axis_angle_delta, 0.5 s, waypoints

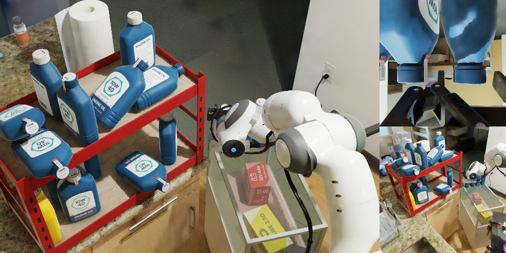R 523 -645 80, 33 -87 -37, 94 35 2, 65. Camera 198 617 1315, 24 -65 -72, -94 -35 0

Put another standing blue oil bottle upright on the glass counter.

position: -5.9 10.7 6.8; rotation: 0.59 0.45 0.67 4.0; gripper: 6.5
